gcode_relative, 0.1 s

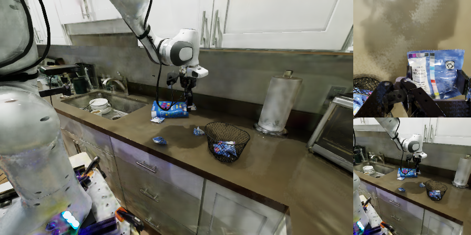R 582 30 162, 9 3 -100, 67 73 8, 59. Camera 49 -420 448, 63 63 -45, 71 -70 1

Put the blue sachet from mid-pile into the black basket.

G91 G1 X0.5 Y-10.0 Z0.1 A0.2 B0.2 C-2.0 S19.6
